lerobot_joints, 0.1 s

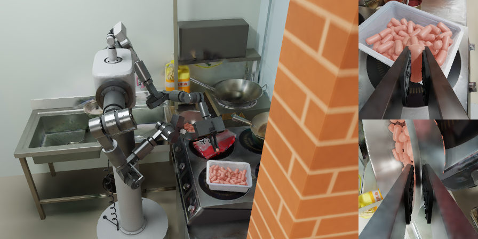R joints 105 -102 -120 -97 14 66 71, 375 94 102, 51 61 -61, -39 -47 -79, 8. L joints -118 -113 142 -77 -24 64 18, 517 -178 159, 19 -74 -65, -97 -25 1, 9. Camera 116 -1552 1328, 11 82 -56, 99 -14 0
{"right_j1.pos": 104.7, "right_j2.pos": -102.2, "right_j3.pos": -119.6, "right_j4.pos": -96.8, "right_j5.pos": 13.6, "right_j6.pos": 66.2, "right_j7.pos": 70.6, "right_grip.pos": 8, "left_j1.pos": -117.7, "left_j2.pos": -112.5, "left_j3.pos": 142.0, "left_j4.pos": -77.4, "left_j5.pos": -24.5, "left_j6.pos": 63.8, "left_j7.pos": 17.7, "left_grip.pos": 10}

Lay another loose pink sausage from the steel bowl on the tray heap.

{"right_j1.pos": 104.7, "right_j2.pos": -102.2, "right_j3.pos": -119.6, "right_j4.pos": -96.8, "right_j5.pos": 13.6, "right_j6.pos": 66.2, "right_j7.pos": 70.6, "right_grip.pos": 4, "left_j1.pos": -118.5, "left_j2.pos": -116.1, "left_j3.pos": 145.1, "left_j4.pos": -66.5, "left_j5.pos": -25.4, "left_j6.pos": 51.2, "left_j7.pos": 18.1, "left_grip.pos": 7}
